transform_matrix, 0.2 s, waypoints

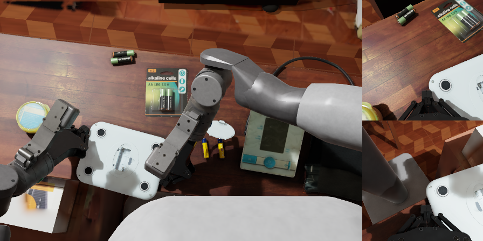R 201 81 12, -62 35 -70, 50 86 -1, 0. L 307 258 15, 59 -37 -72, -54 -84 0, 0. Camera 116 43 878, 25 1 -97, 3 -100 0
right matrix: -0.602 0.502 -0.621 0.201 0.359 0.865 0.351 0.081 0.713 -0.012 -0.701 0.012; gripper: 0.000
left matrix: 0.604 -0.535 0.591 0.307 -0.386 -0.845 -0.370 0.258 0.697 -0.004 -0.717 0.015; gripper: 0.000

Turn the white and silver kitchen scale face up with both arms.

right matrix: -0.578 0.575 -0.579 0.189 0.411 0.818 0.402 0.101 0.705 -0.006 -0.709 0.011
left matrix: 0.546 -0.656 0.520 0.323 -0.479 -0.754 -0.449 0.252 0.687 -0.004 -0.727 0.014
